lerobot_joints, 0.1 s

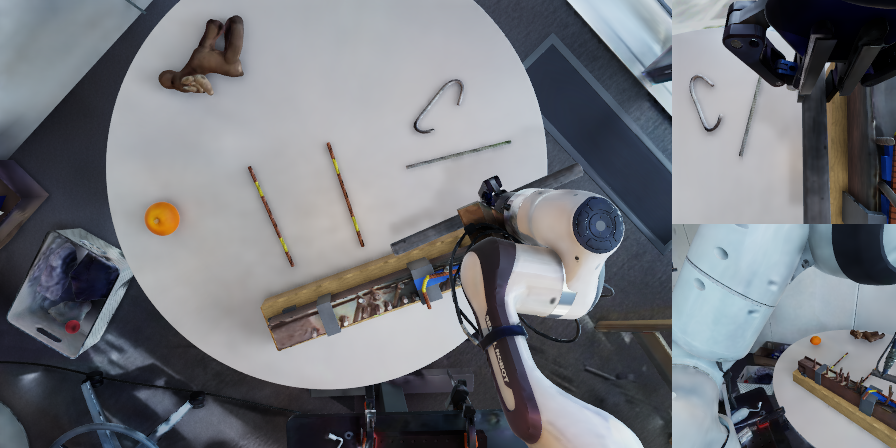R joints -12 37 7 -95 2 129 56, 665 -46 162, -5 11 -99, -90 -43 0, 27. Camera 757 231 1100, -13 1 -99, 1 -100 -1
{"j1.pos": -11.6, "j2.pos": 36.8, "j3.pos": 6.6, "j4.pos": -95.3, "j5.pos": 2.2, "j6.pos": 128.7, "j7.pos": 56.3, "grip.pos": 31}

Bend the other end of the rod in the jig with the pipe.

{"j1.pos": -10.6, "j2.pos": 44.6, "j3.pos": 6.4, "j4.pos": -89.4, "j5.pos": 5.2, "j6.pos": 130.3, "j7.pos": 62.8, "grip.pos": 0}
